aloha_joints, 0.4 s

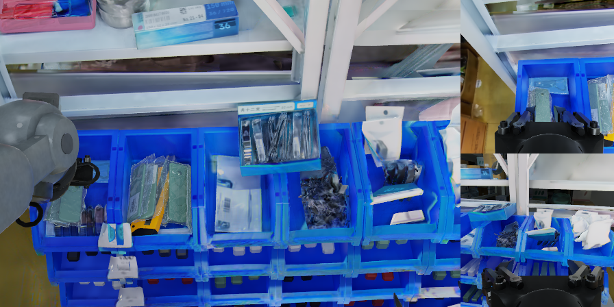R joints -81 64 25 119 23 -21 10, 531 -224 84, 95 12 -27, 13 -99 3, 89. L joints -49 -65 114 -65 -146 32 -24, 718 268 103, 47 7 -88, 0 -100 -8, 31. Camera 138 56 968, 58 -2 -81, -4 -100 0
[-0.854, -1.126, 1.984, -1.133, -2.549, 0.558, -0.424, 0.35, -1.409, 1.117, 0.444, 2.075, 0.407, -0.364, 0.179, 1.00]

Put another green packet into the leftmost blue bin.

[-0.901, -1.274, 1.994, -1.267, -2.614, 0.483, -0.656, 0.36, -1.409, 1.117, 0.444, 2.075, 0.407, -0.364, 0.179, 1.00]
